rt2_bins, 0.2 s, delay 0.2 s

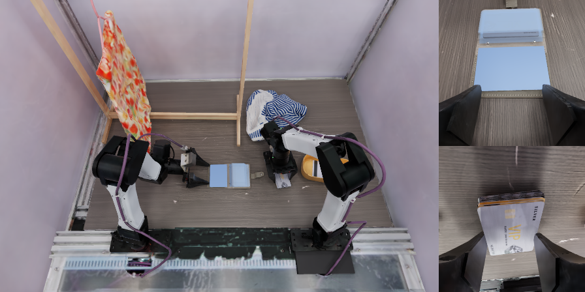R 233 -202 16, 1 -13 -99, 15 -98 13, 53. L 249 86 29, 0 -98 -19, -100 0 0, 71. Camera -169 20 968, 50 1 -87, -1 -100 -2

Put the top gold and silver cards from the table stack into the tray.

0 129 120 146 127 128 127 134 128 128 128 128 128 128 50
